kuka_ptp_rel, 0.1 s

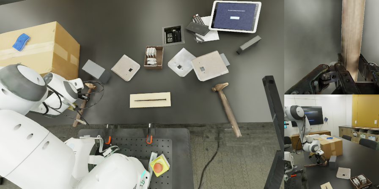R joints 44 52 -1 -115 2 166 60, 399 376 32, -1 0 -100, 31 95 0, 30. Camera 147 -203 954, 28 20 -94, 3 -98 -20

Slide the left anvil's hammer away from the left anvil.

PTP_REL {A1 0.32, A2 0.01, A3 0.01, A4 -0.27, A5 0.00, A6 0.28, A7 0.34}
GRIP(0.2)
